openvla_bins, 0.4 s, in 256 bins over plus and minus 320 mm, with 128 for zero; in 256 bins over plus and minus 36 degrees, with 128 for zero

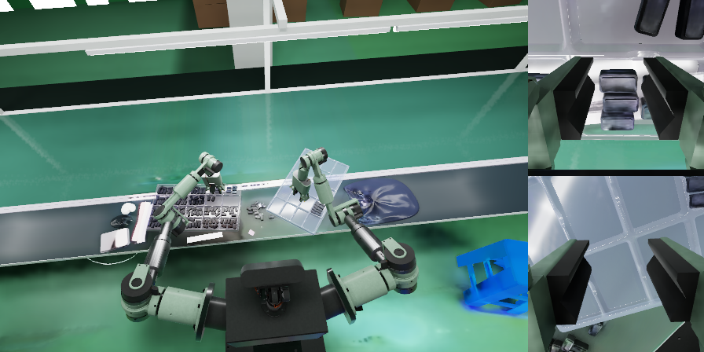R 180 104 1423, 3 49 87, 65 66 -39, 37. L -268 88 1552, 3 52 85, -100 0 3, 31. Camera 1361, -3 -56 -83

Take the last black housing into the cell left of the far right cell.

128 128 128 128 128 128 127 127 118 112 128 127 129 192
